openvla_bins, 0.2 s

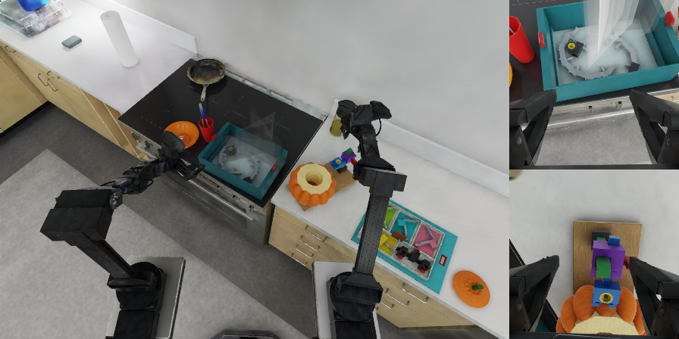R 394 -104 1098, 19 40 90, 52 73 -43, 74. L -214 -35 987, 54 -20 82, 74 58 -34, 78. Camera 1082, 1 -51 -86

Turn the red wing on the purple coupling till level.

128 128 128 128 128 128 245 128 128 128 128 128 128 255
